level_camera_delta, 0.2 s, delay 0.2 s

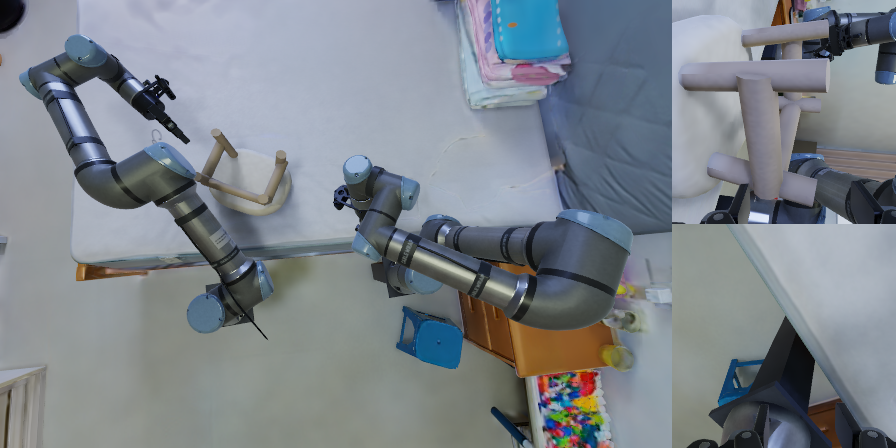R 161 941 123, 26 90 -35, 46 21 87, 49. L -462 881 405, 73 18 -66, 16 -98 -9, 71. Camera 1598, 4 99 14, 100 -4 0

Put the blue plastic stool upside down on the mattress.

R503588367462452472499 L500500500500500500499
